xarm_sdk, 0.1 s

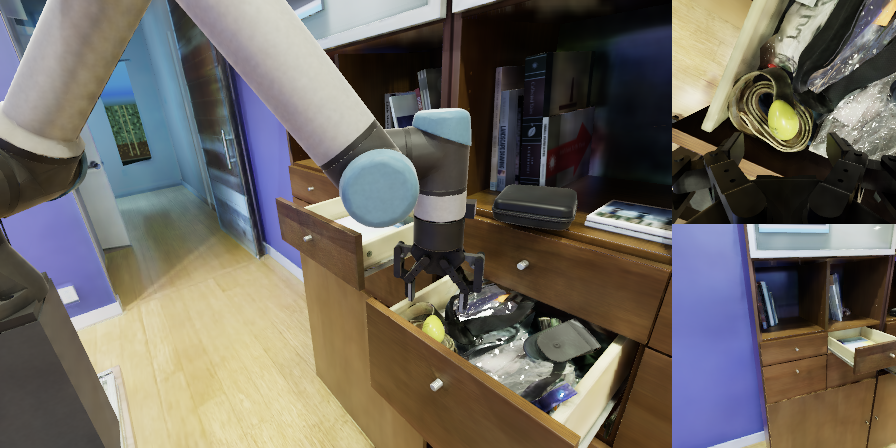R 583 -276 248, 0 0 -100, 46 -89 0, 74. Camera 201 -578 587, 51 78 -37, 82 -57 -9
arm.set_servo_cartesian([583.4, -276.4, 248.3, -179.8, 0.0, 27.3])
arm.set_gripper_position(735)

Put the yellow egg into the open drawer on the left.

arm.set_servo_cartesian([583.1, -275.0, 224.6, -179.6, 0.1, 27.3])
arm.set_gripper_position(580)
